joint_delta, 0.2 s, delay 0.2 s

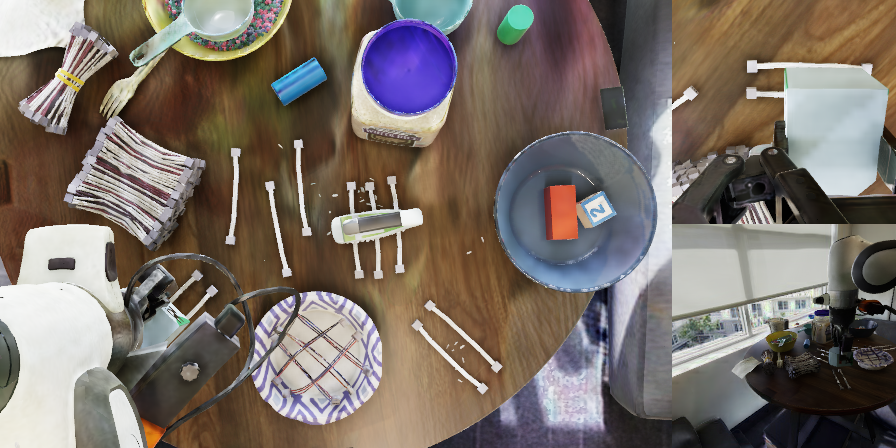R joints 11 4 5 -110 -1 113 -30, 552 159 110, 0 0 -100, -74 67 0, 52. Camera 614 -64 852, 5 3 -100, 0 -100 -3

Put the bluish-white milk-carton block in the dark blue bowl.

R481498489501500498554459
